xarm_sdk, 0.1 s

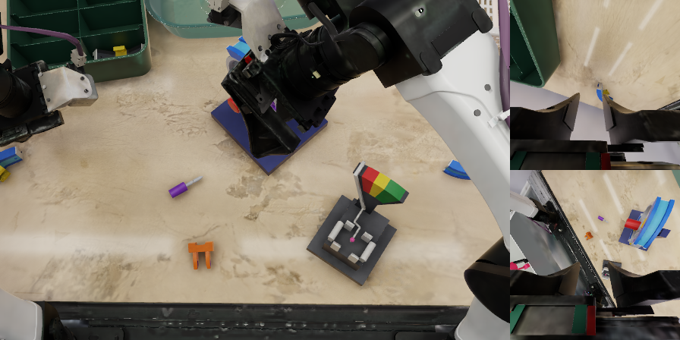R 244 -9 297, 2 59 -81, 83 -46 -32, 62. L 342 379 94, 19 -5 -98, -93 -34 -17, 47. Camera -2 -2 848, 33 1 -94, 1 -100 -1
right.set_servo_cartesian([244.1, -9.3, 297.1, -158.5, -30.0, 50.0])
right.set_gripper_position(611)
left.set_servo_cartesian([341.9, 378.9, 94.4, -170.4, -6.2, -70.8])
left.set_gripper_position(469)

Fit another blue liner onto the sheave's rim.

right.set_servo_cartesian([246.7, -7.7, 295.2, -158.6, -29.8, 49.9])
left.set_servo_cartesian([317.7, 393.2, 85.6, -177.6, -4.1, -67.7])
left.set_gripper_position(471)
